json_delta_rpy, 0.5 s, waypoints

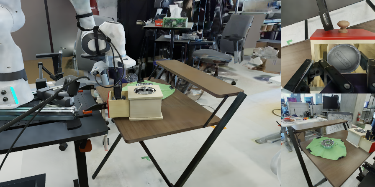R 431 -104 66, 3 -1 -100, 25 97 0, 65. Camera 213 -1038 486, 30 88 -37, 95 -32 0

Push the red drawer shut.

{"arm": {"position": {"x": 4.1, "y": -1.2, "z": -5.2}, "rotation": {"roll": 0.1, "pitch": 0.2, "yaw": -0.1}, "grip": 0.28}}
